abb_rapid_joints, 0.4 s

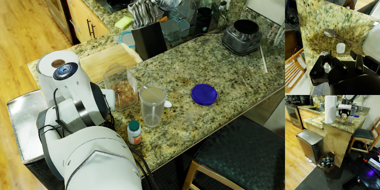R joints 6 16 9 -104 -15 122 69, 632 122 67, 11 -17 -98, 73 68 -4, 76. Camera 155 9 824, 64 -4 -77, -7 -100 -1
MoveAbsJ [5.8,16.2,9.3,-103.5,-15.5,122.0,69.1], vmax, fine, tool0;
g_MoveTo 76.2;

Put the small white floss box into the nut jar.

MoveAbsJ [5.8,15.4,9.8,-104.7,-17.6,124.8,71.5], vmax, fine, tool0;
